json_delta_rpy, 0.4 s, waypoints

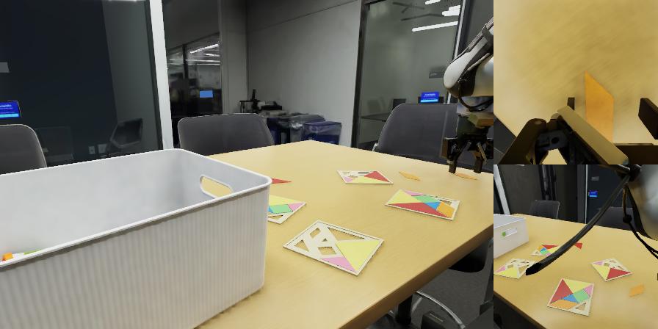R 464 -427 20, -1 2 -100, 51 86 1, 68. Camera 26 535 273, 86 -45 -26, -47 -88 -2

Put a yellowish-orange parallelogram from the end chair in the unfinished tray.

{"arm": {"position": {"x": 9.0, "y": -10.8, "z": -8.6}, "rotation": {"roll": -0.9, "pitch": -0.8, "yaw": 0.3}}}
